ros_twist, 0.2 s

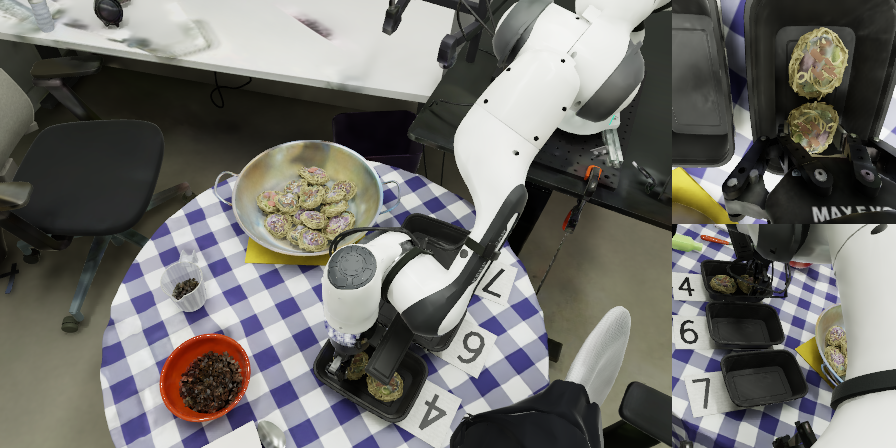R 702 -212 22, 0 2 -100, 100 -5 0, 57. Camera 1042 -60 958, -53 -28 -80, -47 88 0

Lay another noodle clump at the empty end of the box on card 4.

twist: {linear: {x: -0.002, y: -0.001, z: -0.028}, angular: {x: -0.01, y: -0.01, z: 0.01}}
gripper: {position: 0.018}
